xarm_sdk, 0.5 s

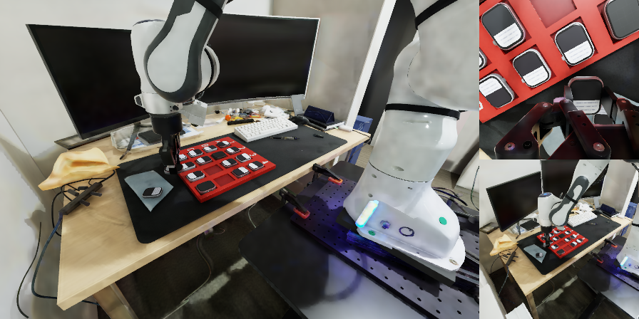R 462 288 64, 1 2 -100, -79 62 1, 40. Camera -3 475 368, 61 -60 -52, -70 -72 1
arm.set_servo_cartesian([462.4, 288.4, 64.3, 179.7, 1.4, -128.2])
arm.set_gripper_position(390)

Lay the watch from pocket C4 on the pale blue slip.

arm.set_servo_cartesian([523.2, 345.1, 51.7, 180.0, 0.0, -148.5])
arm.set_gripper_position(274)
